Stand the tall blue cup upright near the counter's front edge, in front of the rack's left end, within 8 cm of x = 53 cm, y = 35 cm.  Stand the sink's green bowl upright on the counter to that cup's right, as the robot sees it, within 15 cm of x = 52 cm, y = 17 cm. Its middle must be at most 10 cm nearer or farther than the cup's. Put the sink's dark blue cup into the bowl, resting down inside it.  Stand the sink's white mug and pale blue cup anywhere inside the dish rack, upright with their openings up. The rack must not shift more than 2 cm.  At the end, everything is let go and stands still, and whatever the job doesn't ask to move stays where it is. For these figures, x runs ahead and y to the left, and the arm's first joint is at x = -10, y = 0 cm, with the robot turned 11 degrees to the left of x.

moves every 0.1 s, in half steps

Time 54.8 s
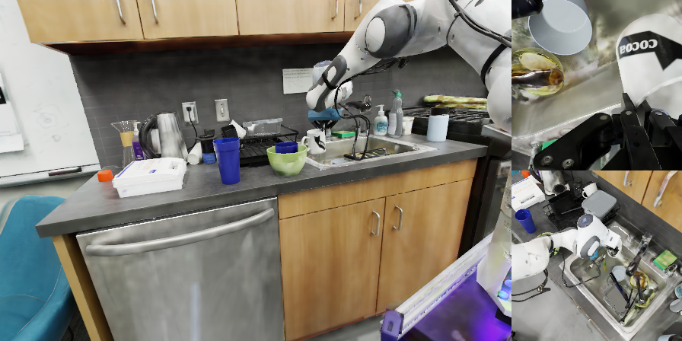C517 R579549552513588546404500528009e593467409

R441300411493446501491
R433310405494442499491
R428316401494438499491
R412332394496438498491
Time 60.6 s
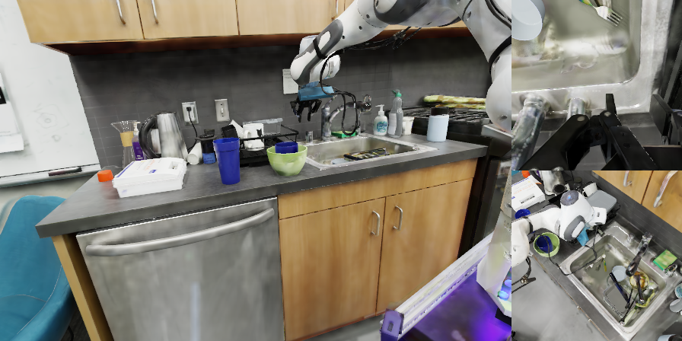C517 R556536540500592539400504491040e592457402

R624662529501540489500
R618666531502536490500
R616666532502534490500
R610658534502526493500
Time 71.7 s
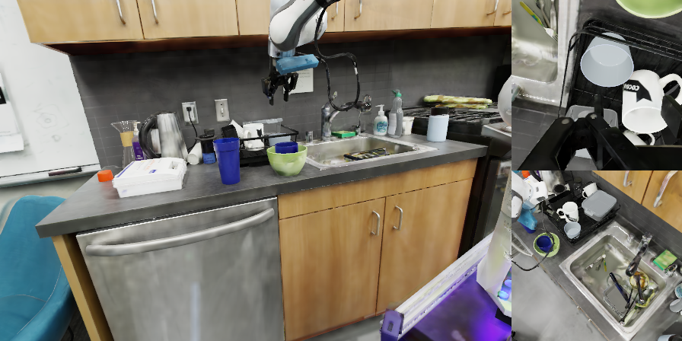C517 R522508491495591541410513458059e592430369

R514498476494494502500
R500506487495494504500
R491508492495492504500
R488504494495492504500
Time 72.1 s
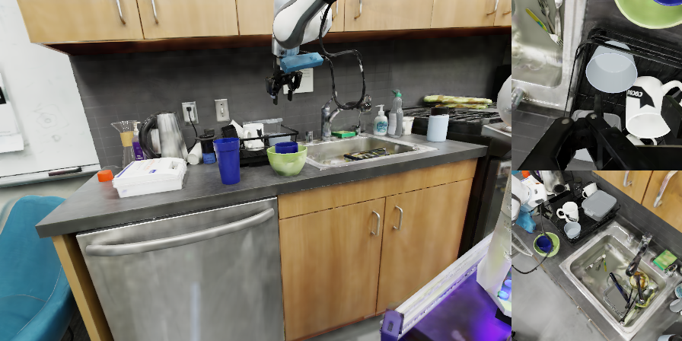C517 R524508489495592540410514458059e594429366

R487502497497492505500
R490500500497494505500
R493498503
R495498504
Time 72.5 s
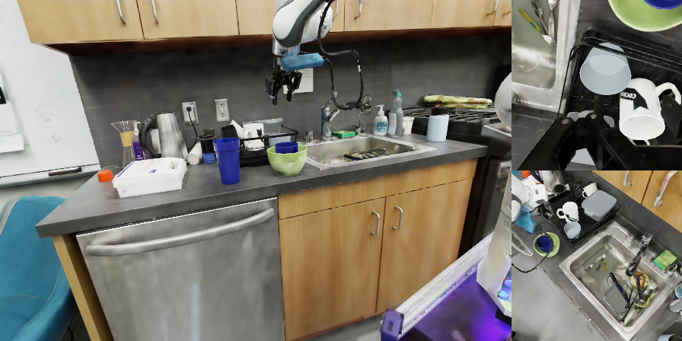C517 R523509488493592538411511456059e594428366

R494498505
R494498505
R494498505
R497498505
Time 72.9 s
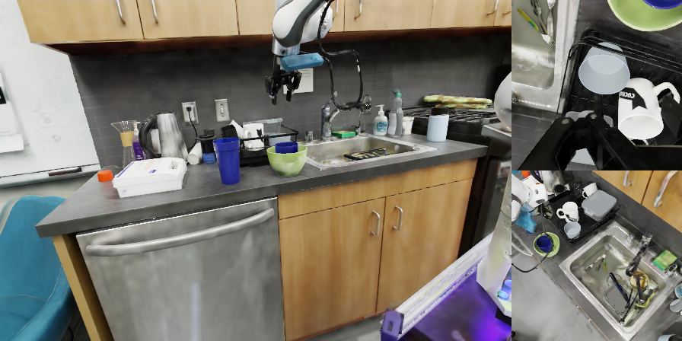C517 R523508488492592538411511455059e594428366

R497498505
R498500504
R498502504
R500502503
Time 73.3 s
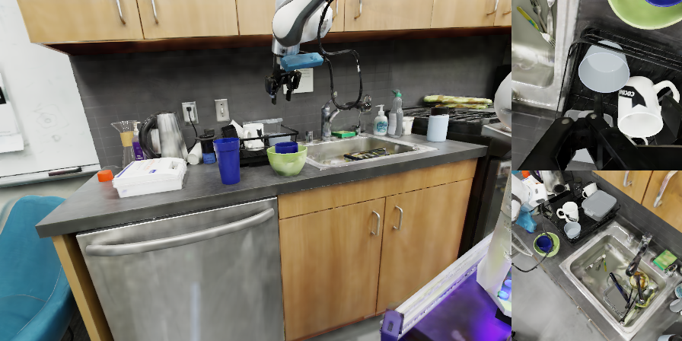C517 R523508488492592538411511455059e594428366

R500502503
R500502503
R500502503
R500502503
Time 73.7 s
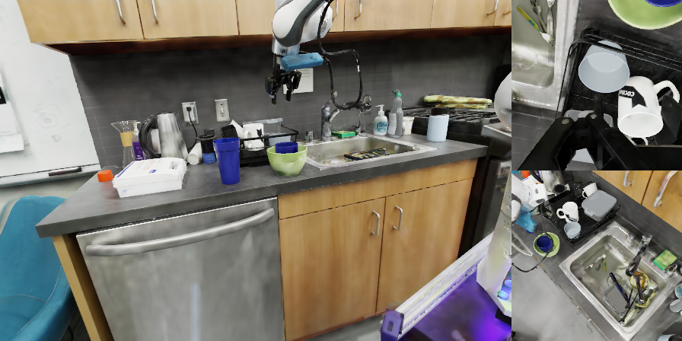C517 R523508488492592538411511455059e594429366

hold
hold
hold
hold
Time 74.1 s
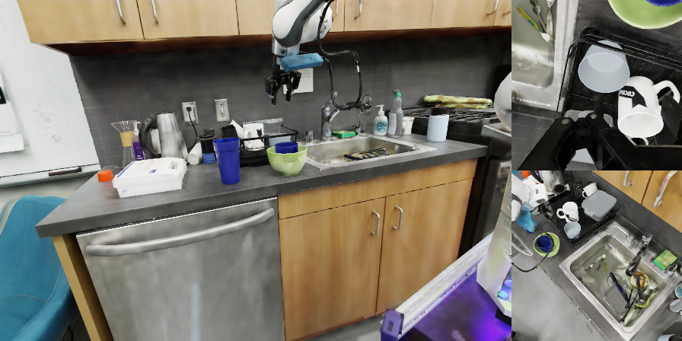C517 R523508489492592538411511455059e594429367

hold
hold
hold
hold
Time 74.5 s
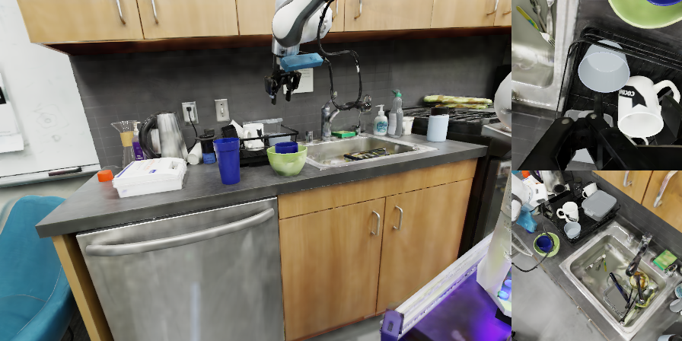C517 R523508489492592538411511455059e594429367

done
